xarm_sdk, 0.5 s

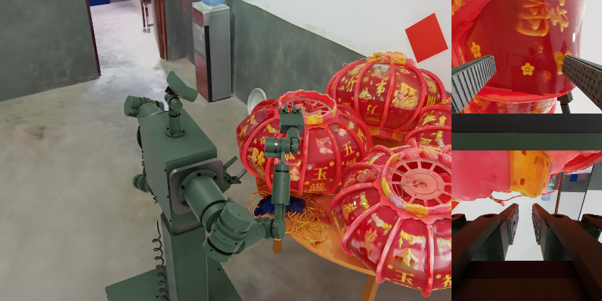R 617 148 442, 50 86 -4, -87 50 -3, 19. L 448 242 132, 79 -5 61, -60 7 79, 85. Base. Head 0 34. Camera -327 -1168 1298, 36 74 -56, 90 -44 0
right.set_servo_cartesian([617.3, 148.1, 441.8, -145.0, 87.2, -85.0])
right.set_gripper_position(190)
left.set_servo_cartesian([448.2, 241.6, 131.8, 52.5, 1.5, 85.5])
left.set_gripper_position(850)
base.move(0.0, 0.0, 0.0)
head.move(0.0, 33.7)

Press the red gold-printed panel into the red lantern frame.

right.set_servo_cartesian([617.2, 148.2, 441.7, -144.9, 87.2, -84.9])
right.set_gripper_position(199)
left.set_servo_cartesian([460.6, 248.1, 128.0, 51.6, 1.7, 79.0])
left.set_gripper_position(846)
